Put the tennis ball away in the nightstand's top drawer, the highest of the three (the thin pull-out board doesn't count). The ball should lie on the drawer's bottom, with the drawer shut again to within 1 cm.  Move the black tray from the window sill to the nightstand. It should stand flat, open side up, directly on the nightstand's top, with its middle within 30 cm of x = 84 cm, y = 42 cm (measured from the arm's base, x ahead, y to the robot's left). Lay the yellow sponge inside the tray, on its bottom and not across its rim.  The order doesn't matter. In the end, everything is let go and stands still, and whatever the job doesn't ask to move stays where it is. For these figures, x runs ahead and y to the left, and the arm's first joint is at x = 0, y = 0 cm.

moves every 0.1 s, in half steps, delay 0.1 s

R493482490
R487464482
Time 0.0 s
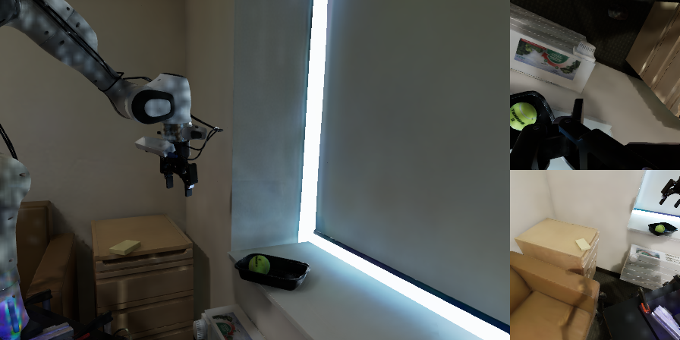C507 R441555513500598519425488564090e363447421

R477432469
R467404457497502500500
R471372475487518499500
R477354497480534497500
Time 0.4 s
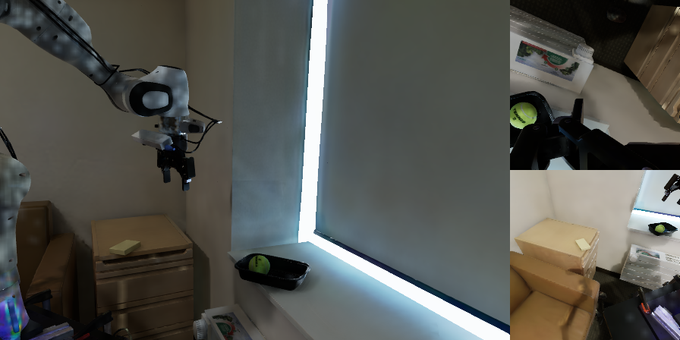C507 R439548511499598518425487565090e361447417

R491344535467550496500
R504346565459560496500
R525380594456564496500
R544418618456564499500
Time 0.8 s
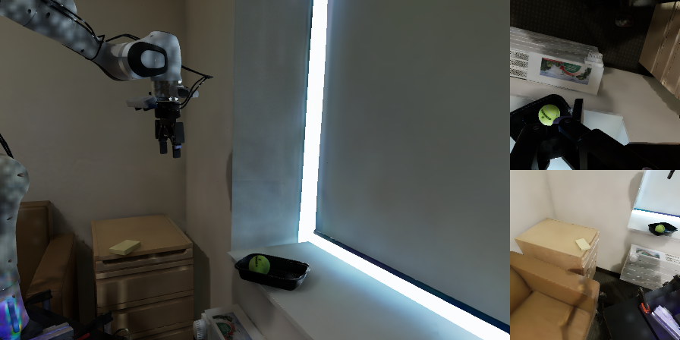C507 R434525515503600505442498581090e358448419

R562464634458560501500
R572494641459556502500
R569506624465546502500
R559506608470538502500
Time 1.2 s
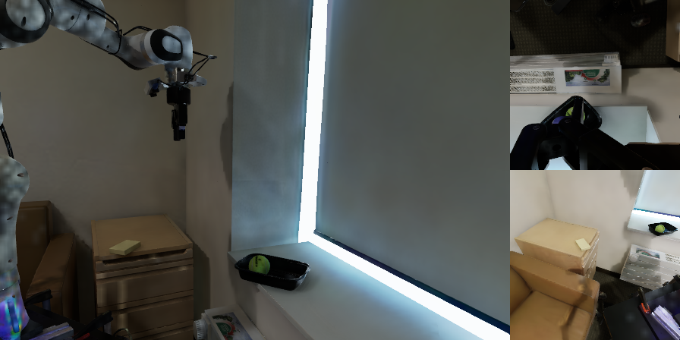C507 R439517532502599486467514593090e370450441

R540498570480524500500
R525488541487514499500
R513482518491508497500
R504478504494506497500
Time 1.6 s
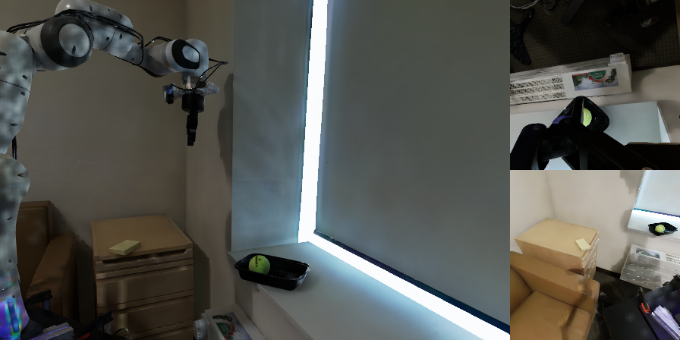C507 R445520543499597477477522595090e380457458

R501480499497504497500
R500486497
R500494497
R500500500
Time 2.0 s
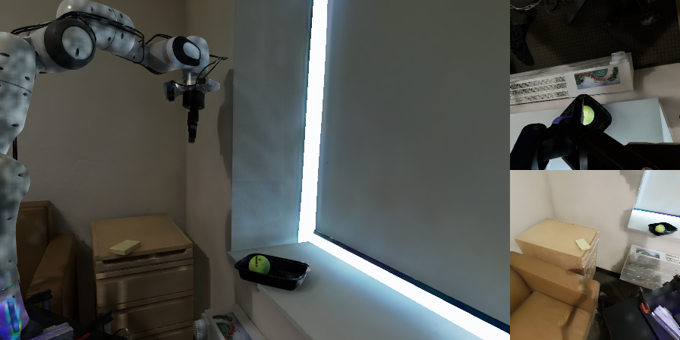C507 R445517543499597477479523595090e381458460

hold
hold
hold
hold
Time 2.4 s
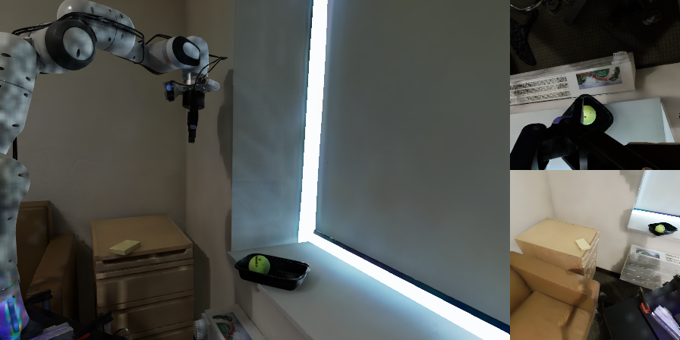C507 R445517543499597476480524595090e381458460

R500516494
R498532490
R498556484
R500578480
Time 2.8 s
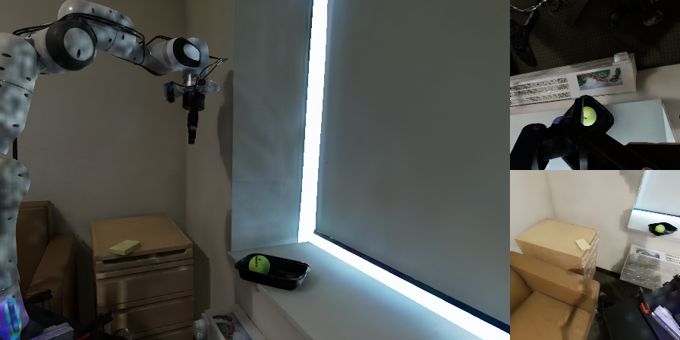C507 R445519543499597475480524595090e381459460

R501584476
R500582472
R500566469
R498552467
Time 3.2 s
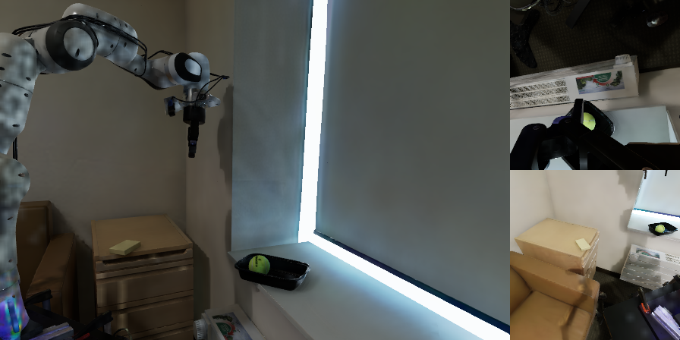C507 R445531542498596473479526594090e381458460

R497540469
R495532470506500497500
R497520475506500497500
R497512477506500497500
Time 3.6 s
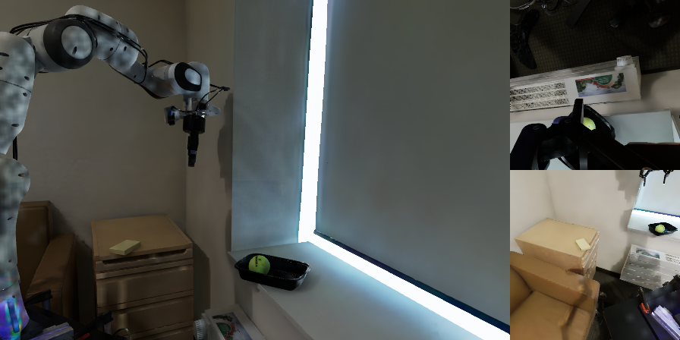C507 R445538540498596473479526594090e381458459

R498504482507500498500
R498502484507500498500
R498500484507500498500
R498502484507500498500
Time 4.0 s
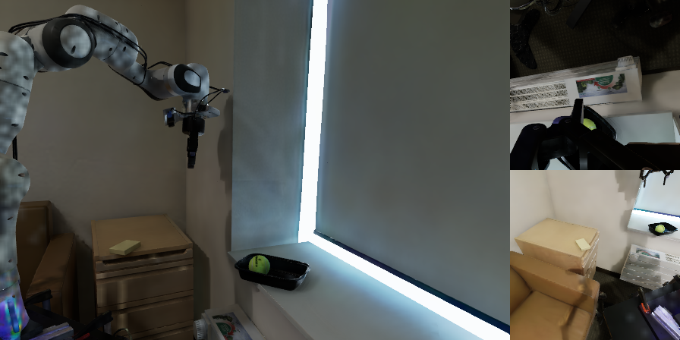C507 R445539540499596473479526594090e380457458

R497504483504500499460
R494508483501500501460
R493512487500500503460
R494512494500500503460
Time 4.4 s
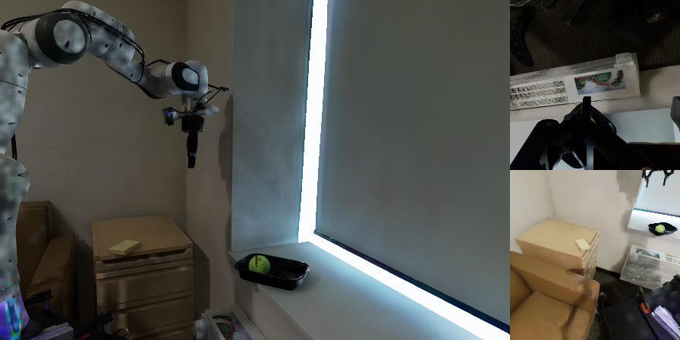C507 R445538538500597475480524595072e379456456

R497510500500500503460
R499504504501500501460
R500500506501500501460
R500498506501500501462
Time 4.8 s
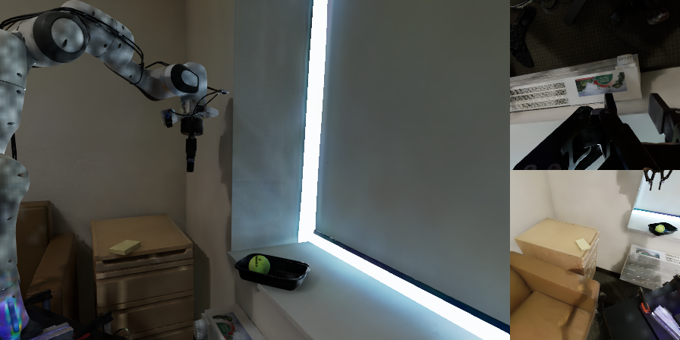C507 R445539537500597475480524595034e379455455

R500498506501500501472
R500498506500500500481
R501498504500500500491
R501498504
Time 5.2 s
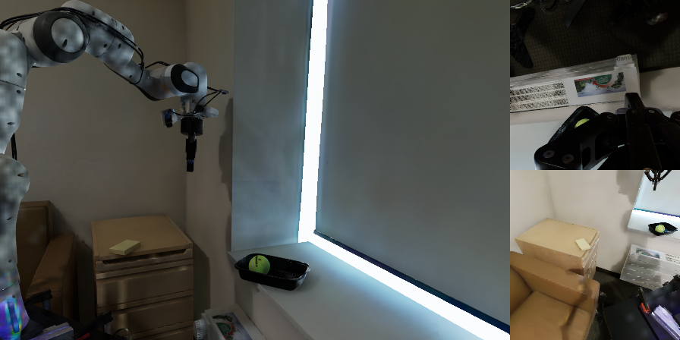C507 R445539537500597476480524595000e379455455

R501498504
R501498504
hold
hold
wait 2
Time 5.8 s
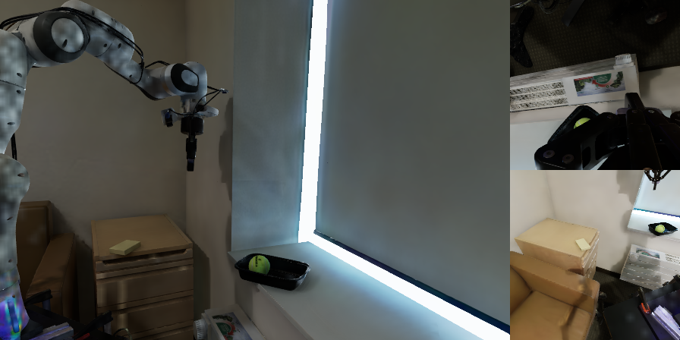C507 R445539538500597476480523595000e379455455

hold
R490516504504500504500
R480530509511498506500
R461566517527498510514
R441596521541496512508
R418622515555496518512
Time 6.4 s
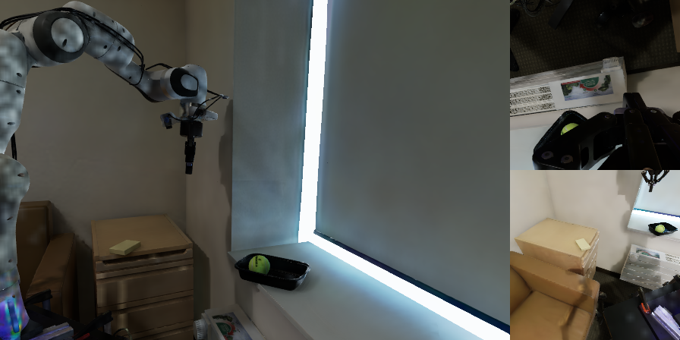C507 R442544543496599484479514597008e378455454

R403632508564496520500
R395636501571496522514
R394632497572496520509
R422594483551498511506
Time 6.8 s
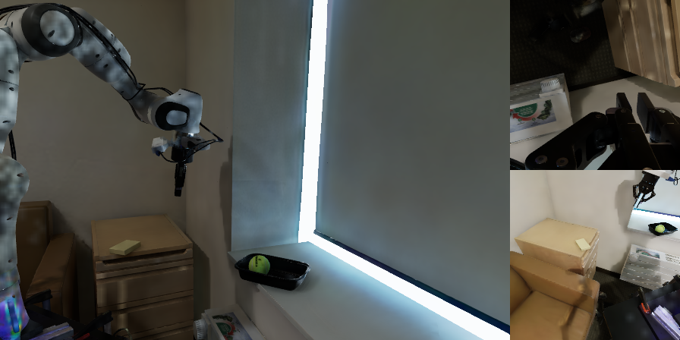C507 R429565551482597519479477595019e376453450

R430582482545498508507
R448554488535498504507
R443560498541496507506
R453558496535496504500
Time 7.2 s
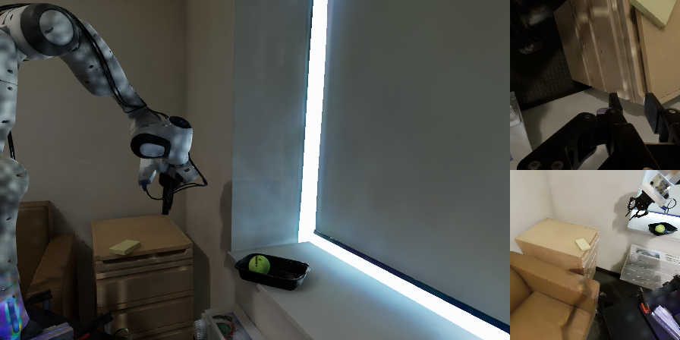C507 R419578552475587543482452586030e375453450

R449578501540496508507
R459574502534496505507
R449592506540496508506
R456576508534494508500
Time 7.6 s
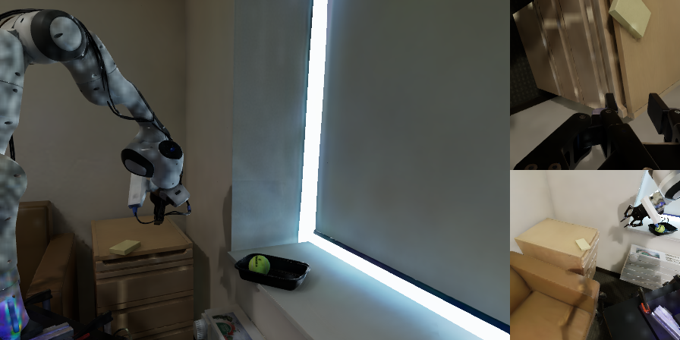C507 R411587554471574560485434574037e378455454

R439594516547494512507
R427612524561494518507
R414632531571494522512
R410654529574496522507
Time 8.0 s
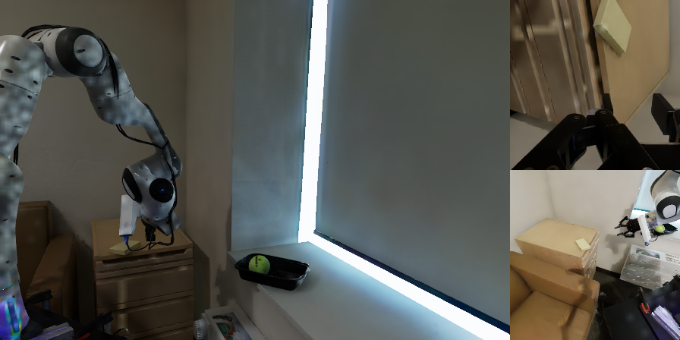C507 R401599558464553577489416554045e388464464

R411664534572496523512
R411666545574498525507
R420658556572498523509
R427652563570500523500
